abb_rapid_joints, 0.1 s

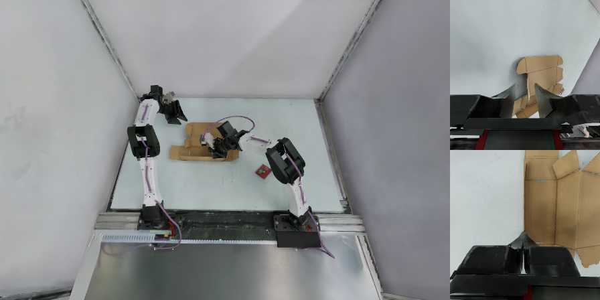R joints 41 121 85 -20 -32 -37, 320 75 55, 0 71 -70, 100 -1 -1, 1. L joints 5 145 133 -58 32 -11, 534 260 79, 34 -50 -80, 7 -83 55, 44. Camera -179 2 985, 50 2 -87, 1 -100 -1
T_ROB_R: MoveAbsJ [41.3,120.6,84.9,-20.4,-32.4,-37.2], vmax, fine, tool0;
T_ROB_R: g_MoveTo 1.4;
T_ROB_L: MoveAbsJ [5.0,144.6,132.5,-58.0,31.7,-10.7], vmax, fine, tool0;
T_ROB_L: g_MoveTo 43.6;

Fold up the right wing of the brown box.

T_ROB_R: MoveAbsJ [40.7,120.3,84.8,-20.9,-31.0,-37.0], vmax, fine, tool0;
T_ROB_R: g_MoveTo 0.0;
T_ROB_L: MoveAbsJ [4.2,142.7,124.9,-57.3,36.4,-14.5], vmax, fine, tool0;
T_ROB_L: g_MoveTo 44.0;
